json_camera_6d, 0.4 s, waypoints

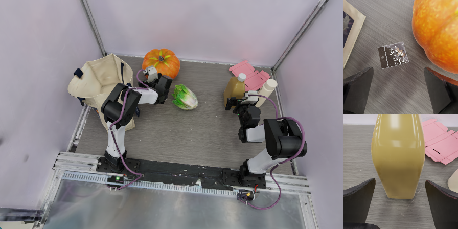R 353 -80 998, 1 -82 58, 100 4 3, 87. L -132 -161 1068, -50 -50 71, 85 -45 28, 86. Camera 929, 2 -49 -87
{"right": {"position": [0.353, -0.080, 0.998], "rotation": [0.044, -0.577, -0.816, 0.999, 0.036, 0.029], "gripper": 0.087}, "left": {"position": [-0.132, -0.161, 1.068], "rotation": [-0.181, -0.741, -0.647, 0.849, -0.449, 0.278], "gripper": 0.086}}

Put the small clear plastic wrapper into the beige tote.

{"right": {"position": [0.361, -0.036, 0.966], "rotation": [0.023, -0.610, -0.792, 0.999, 0.035, 0.002], "gripper": 0.087}, "left": {"position": [-0.152, -0.154, 1.090], "rotation": [-0.171, -0.740, -0.651, 0.843, -0.452, 0.291], "gripper": 0.087}}
